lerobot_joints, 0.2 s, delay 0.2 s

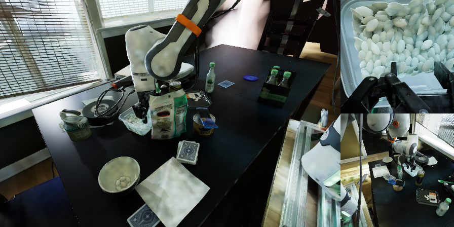R joints -20 40 30 -112 -32 143 -149, 598 96 44, 0 0 -100, 1 -100 0, 58. Camera 185 486 467, 50 -64 -58, -80 -59 -3
{"j1.pos": -20.4, "j2.pos": 39.6, "j3.pos": 29.6, "j4.pos": -112.4, "j5.pos": -32.3, "j6.pos": 143.4, "j7.pos": -149.3, "grip.pos": 66}

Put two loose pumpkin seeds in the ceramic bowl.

{"j1.pos": -20.9, "j2.pos": 40.3, "j3.pos": 30.2, "j4.pos": -112.2, "j5.pos": -33.6, "j6.pos": 143.5, "j7.pos": -146.8, "grip.pos": 66}
